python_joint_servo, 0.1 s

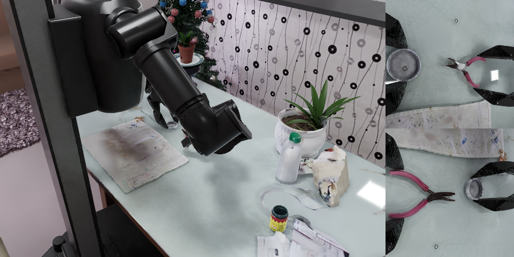R joints -20 -51 59 -112 -14 25 34, 293 -43 14, 5 67 -74, 100 -7 0, 71. L joints 8 47 -24 -108 -2 14 -54, 294 126 12, 5 -70 -71, -100 -8 0, 48. Camera -358 -986 803, 48 70 -53, 82 -57 0
right.servo_j([-0.343, -0.893, 1.035, -1.963, -0.241, 0.443, 0.600])
right.gripper.move(0.071)
left.servo_j([0.139, 0.812, -0.413, -1.885, -0.026, 0.241, -0.946])
left.gripper.move(0.048)

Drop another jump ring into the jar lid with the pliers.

right.servo_j([-0.348, -0.863, 1.049, -1.944, -0.230, 0.415, 0.611])
right.gripper.move(0.066)
left.gripper.move(0.040)
